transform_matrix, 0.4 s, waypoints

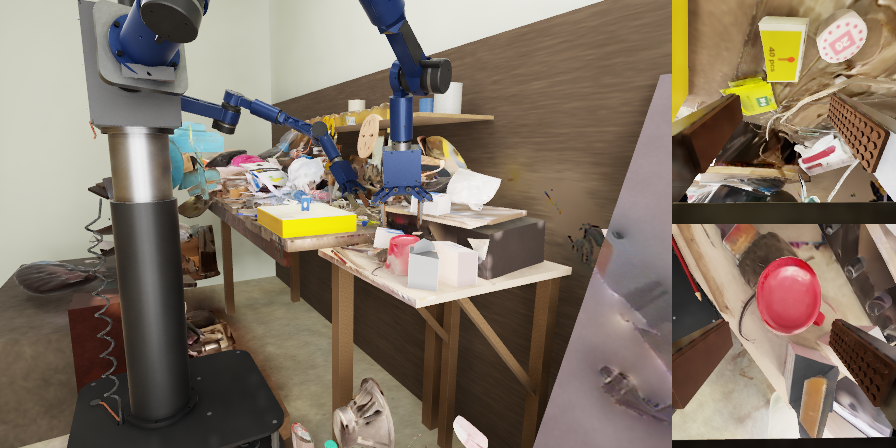R 481 -390 91, 19 21 -96, 85 -53 5, 74. L 645 68 61, 29 -48 -83, 86 51 0, 68. Camera -75 -1147 261, 44 88 -18, 89 -45 0
right matrix: 0.496 0.846 0.193 0.481 0.821 -0.530 0.213 -0.390 0.283 0.053 -0.958 0.091; gripper: 0.074
left matrix: -0.421 0.860 0.287 0.645 0.711 0.510 -0.484 0.068 -0.562 0.000 -0.827 0.061; gripper: 0.068

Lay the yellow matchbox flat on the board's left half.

right matrix: 0.497 0.846 0.193 0.481 0.821 -0.530 0.213 -0.390 0.282 0.053 -0.958 0.091; gripper: 0.075
left matrix: -0.423 0.865 0.270 0.643 0.730 0.501 -0.465 0.067 -0.538 0.000 -0.843 0.053; gripper: 0.060
